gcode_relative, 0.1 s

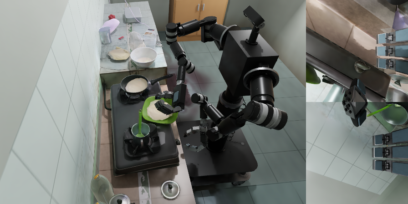R 485 143 428, 95 -8 29, -3 -98 -17, 46, tips -112 -63 132, -112 -116 135, -87 -133 132, -63 -152 127. L 297 219 116, 95 -23 -20, -13 27 -95, 60, tips -112 60 135, -121 128 136, -95 146 135, -72 165 128. Camera 599 1029 1310, -7 -70 -71, -99 10 0

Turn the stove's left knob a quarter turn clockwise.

M2
